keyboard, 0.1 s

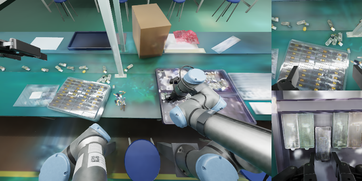R 260 620 226, 0 100 0, 100 0 2, 29. L -372 232 251, -2 88 48, 100 2 1, 88. Camera 640, 0 89 45, 100 0 0

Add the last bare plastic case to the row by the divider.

R> f2 s5 z8
